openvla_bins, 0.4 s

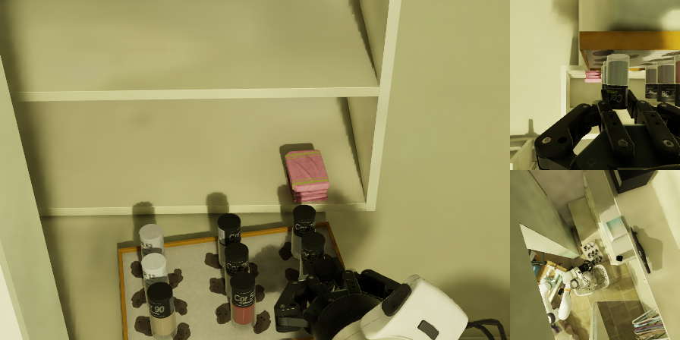R 73 109 854, -17 -34 93, -98 12 -13, 27. Camera 1504, -1 -77 -63

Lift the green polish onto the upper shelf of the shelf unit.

127 82 86 127 126 128 0
